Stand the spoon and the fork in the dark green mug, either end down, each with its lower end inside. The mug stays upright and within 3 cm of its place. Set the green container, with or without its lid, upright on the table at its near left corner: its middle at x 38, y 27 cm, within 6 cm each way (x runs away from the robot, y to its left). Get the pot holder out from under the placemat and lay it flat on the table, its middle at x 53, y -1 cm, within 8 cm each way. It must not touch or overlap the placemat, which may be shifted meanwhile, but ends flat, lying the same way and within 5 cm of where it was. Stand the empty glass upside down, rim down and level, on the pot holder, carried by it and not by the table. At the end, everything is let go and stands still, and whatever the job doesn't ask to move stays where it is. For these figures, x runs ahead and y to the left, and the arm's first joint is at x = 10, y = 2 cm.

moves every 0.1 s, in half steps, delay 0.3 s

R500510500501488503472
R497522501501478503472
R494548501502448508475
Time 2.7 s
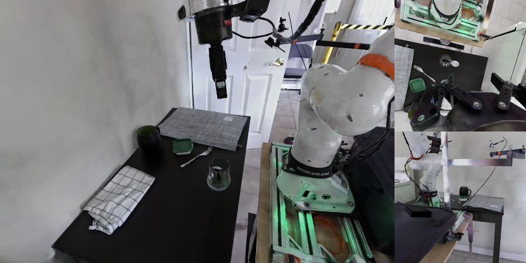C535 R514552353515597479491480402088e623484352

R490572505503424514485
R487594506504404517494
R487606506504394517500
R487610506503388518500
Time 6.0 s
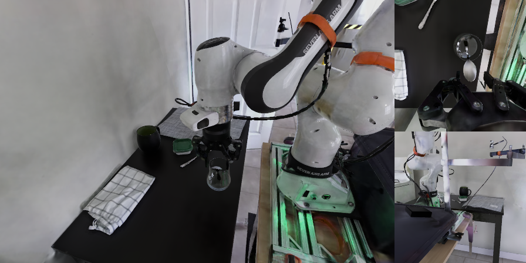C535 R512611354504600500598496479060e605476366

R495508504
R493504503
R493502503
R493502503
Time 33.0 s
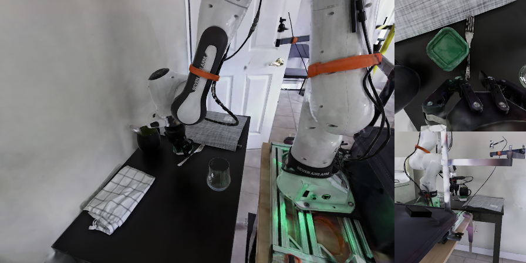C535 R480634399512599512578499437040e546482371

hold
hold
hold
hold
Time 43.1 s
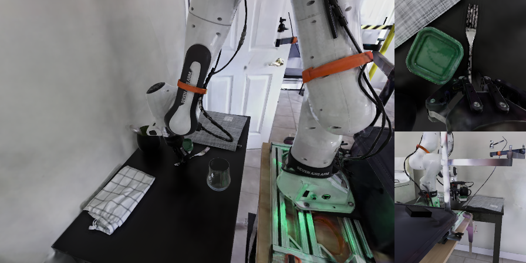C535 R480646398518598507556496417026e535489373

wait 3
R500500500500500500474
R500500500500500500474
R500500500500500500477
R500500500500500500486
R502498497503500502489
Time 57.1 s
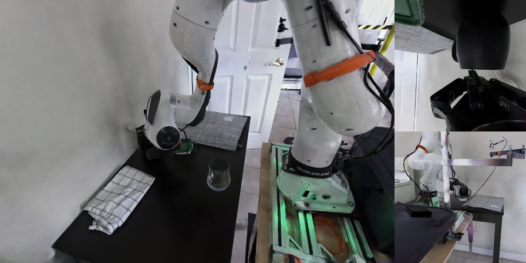C535 R441617429459539582411500455007e530492367

hold
R501498498498500499540
R501498498498500499540
R501498498498500499540
R501498498498500499535
R506492490498500499525
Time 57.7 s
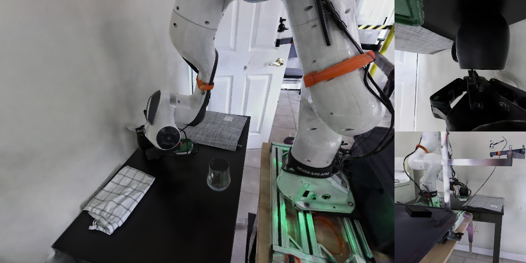C535 R440617429459540582411500455013e530492367

R512486481498500499517
R529474454498502499508
R548462431496502500500e556456483
R583452403492510502500e582440472
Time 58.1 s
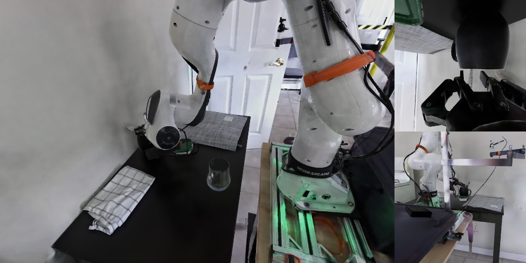C535 R440616429459539582411500455048e531491367

R610442390490516505500
R639438382483522508500
R657438377481526512500
R667440376479528510500
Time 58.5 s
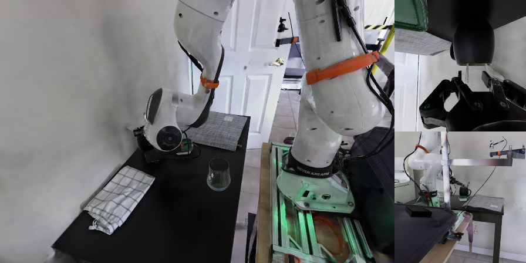C535 R444613418460542581410497457052e536487365

R671444376478530512500
R675460381476530504500
R678476388475532498500
R678494395474532488500
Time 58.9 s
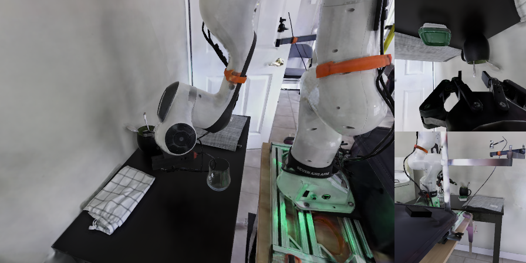C535 R463607399468551580406490469052e553478358

R678506400473530483500
R670514404472528480500
R663516407472528480500
R631510429479522484500
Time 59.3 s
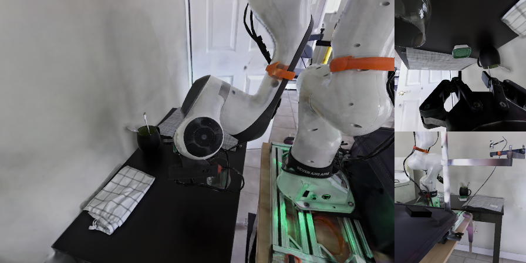C535 R487605380483563576402489487052e572473354

R600504447484516488500
R562498473491510492500
R538496489496506495500
R521494497
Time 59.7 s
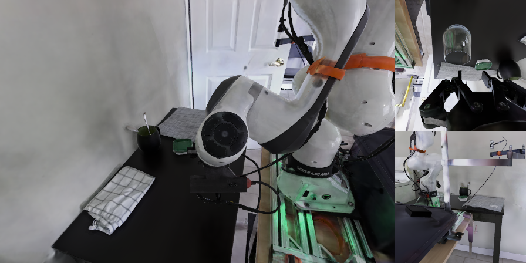C535 R508609366498574568400497501052e584472353

R517494499
R515494498
R514494497
R511494498
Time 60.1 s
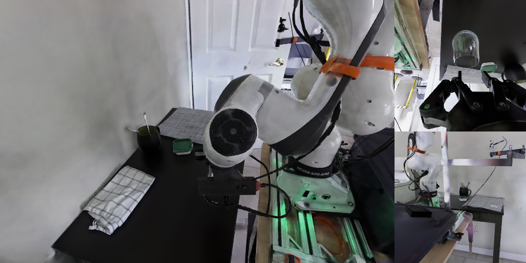C535 R513609364501576566400499503052e588473354

R506494499
R503496502
hold
hold
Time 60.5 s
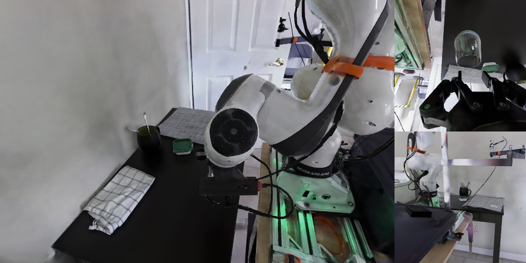C535 R514609363502575566400500504052e589473354

hold
hold
hold
hold
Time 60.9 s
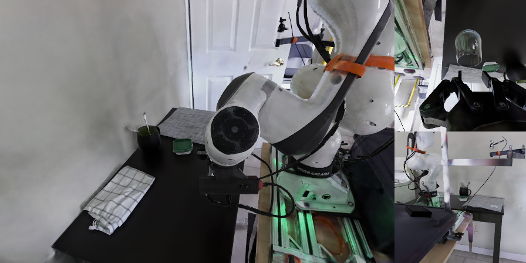C535 R515608364503576566400500504052e590473354

R498502499500500500535
R498502499500500500535
R499510502500500500533
R498518503500500500524
R497538508500500500515
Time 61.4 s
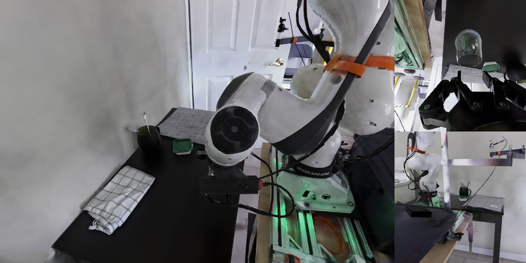C535 R515608364503576565400500504064e590473354

R496558514500500500506
R493574519
R492586521
R494588520
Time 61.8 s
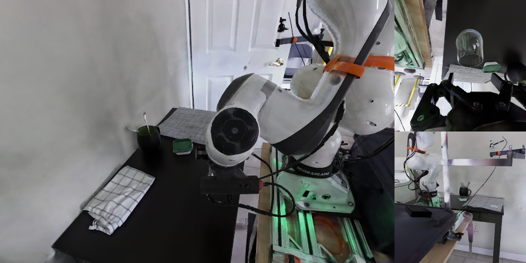C535 R515610365503575566400501503088e587473354

R494586517
R493582515
R492576512494504501500
R490564505494504501500
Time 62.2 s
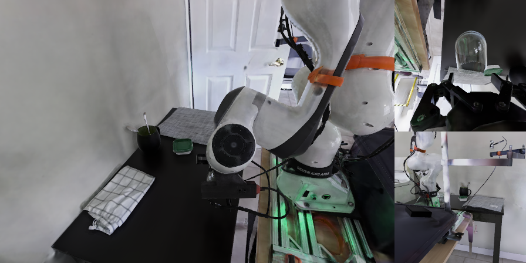C535 R515618368502574567400501503088e578473353

R487554501494504501500
R486540496493502503500
R487532494495502504500
R488524492495502504500
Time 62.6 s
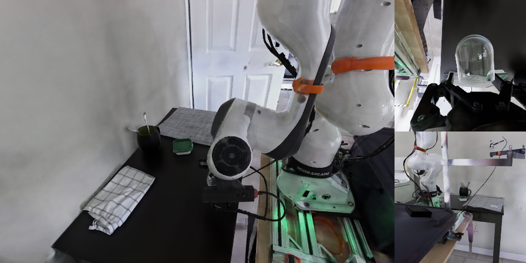C535 R516626372503574567400502503088e568474352

R488522492495502504500
R488520492495502504500
R490520494495502504500
R493518493493502503500
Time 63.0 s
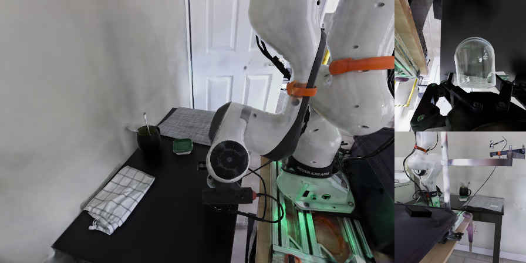C535 R516628372504574567400502504088e564474352

R496514495
R498508496
hold
hold
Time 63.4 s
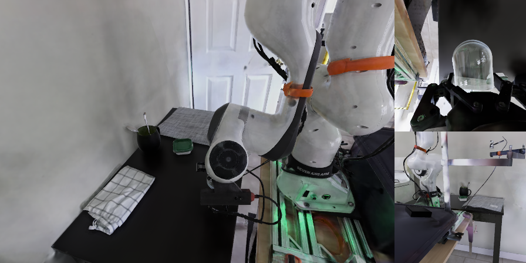C535 R515629371503575566400500504088e562475352

hold
hold
hold
hold
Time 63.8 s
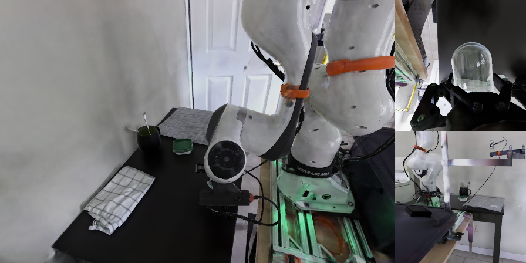C535 R515631371503576565400500505088e561475352

hold
R502496501
R502496501
R502496501
R502496501
R502496501
R502496501
hold
hold
R503498502
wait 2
